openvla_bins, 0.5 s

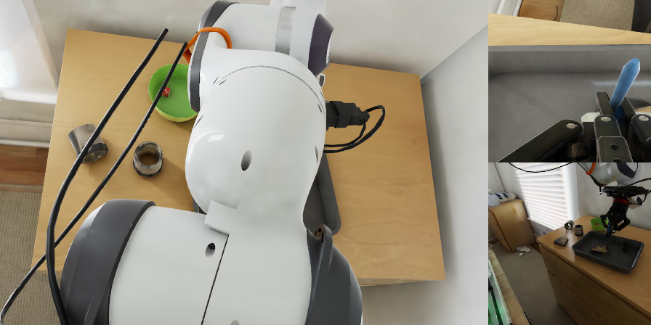R 65 41 812, -5 90 44, -96 8 -26, 7. Camera 850, 23 -30 -93

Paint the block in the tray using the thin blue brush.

129 127 124 128 128 128 0
